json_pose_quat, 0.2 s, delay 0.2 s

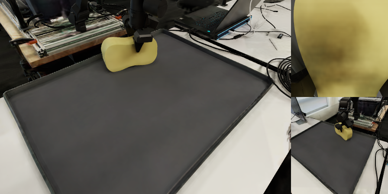R 402 56 88, -6 -9 -99, 95 -32 -3, 67. Camera 932 -350 459, -52 47 -71, 65 76 1
{"arm": {"position": [0.402, 0.056, 0.088], "rotation": [0.018, 0.811, 0.583, -0.050], "gripper": 0.067}}

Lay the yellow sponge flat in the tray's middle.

{"arm": {"position": [0.402, 0.056, 0.087], "gripper": 0.045}}
